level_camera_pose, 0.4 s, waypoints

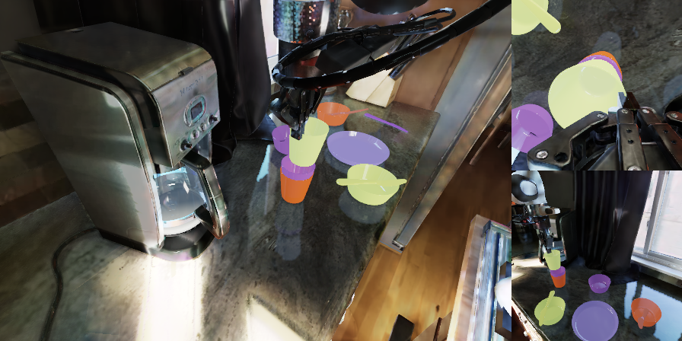R 86 240 420, 9 99 10, -72 13 -69, 3. Camera 446, 2 62 78, 100 -3 0
R521560355509599510428513431003

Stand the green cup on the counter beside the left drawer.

R529561335509599508429512431000
